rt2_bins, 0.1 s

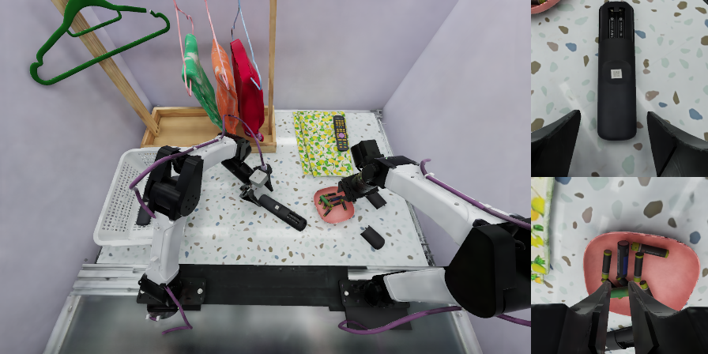R 307 -251 68, 22 -16 -96, -93 -34 -16, 17. L 304 29 44, -51 -74 -44, -83 56 0, 72. Camera 29 26 703, 47 0 -88, 1 -100 0

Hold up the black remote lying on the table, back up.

0 128 128 128 128 128 128 205 128 128 127 128 128 128 41
